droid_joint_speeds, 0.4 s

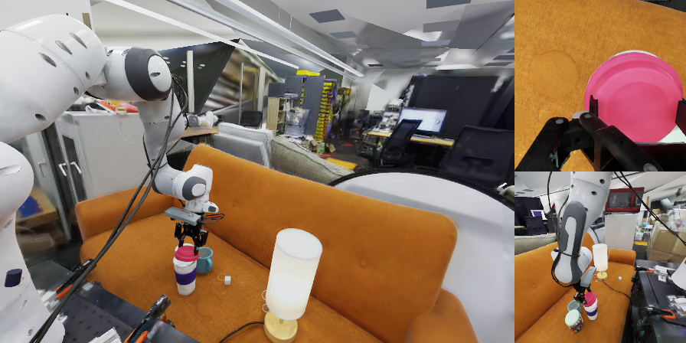R joints 9 53 -3 -110 9 144 -1, 488 49 199, -34 0 -94, 1 100 0, 70. Camera -56 -428 799, 88 33 -34, 38 -92 7

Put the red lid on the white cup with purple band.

[0.00, -0.01, 0.00, -0.04, 0.00, 0.02, 0.00, 0.65]
